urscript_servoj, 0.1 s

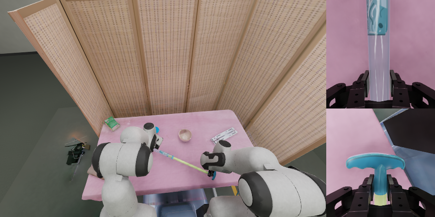R joints -3 -13 0 -174 11 148 60, 242 -252 68, -21 11 -97, -86 46 24, 17. L joints -9 12 -1 -143 0 155 62, 462 166 66, 0 0 -100, -88 47 0, 26. Camera -57 72 1115, 68 -1 -73, -4 -100 -3
servoj([-0.0518, -0.2250, -0.0045, -3.0357, 0.1860, 2.5855, 1.0505]) # right
rq_move(204) # right
servoj([-0.1499, 0.2136, -0.0243, -2.4998, 0.0082, 2.7120, 1.0867]) # left
rq_move(176) # left

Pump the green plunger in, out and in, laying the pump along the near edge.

servoj([0.0661, -0.1314, 0.0773, -2.9413, 0.3016, 2.5941, 1.1409]) # right
rq_move(254) # right
servoj([-0.1534, 0.2099, -0.0244, -2.5026, 0.0098, 2.7116, 1.0855]) # left
rq_move(254) # left
